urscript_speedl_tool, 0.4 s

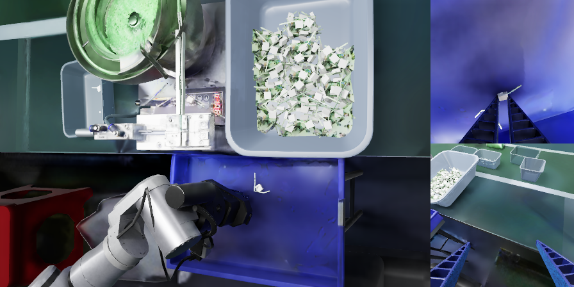R 208 656 -72, -31 60 74, 92 2 38, 103. L -343 892 -92, 7 100 -3, -90 7 42, 15. Camera 856, -41 91 2, 91 41 0

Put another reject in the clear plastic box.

speedl(in_tool([0.000, 0.000, 0.000, 0.00, 0.00, 0.00]), a=5) # right
rq_move(0) # right
speedl(in_tool([0.000, 0.000, -0.013, -0.01, 0.00, 0.00]), a=5) # left
rq_move(255) # left
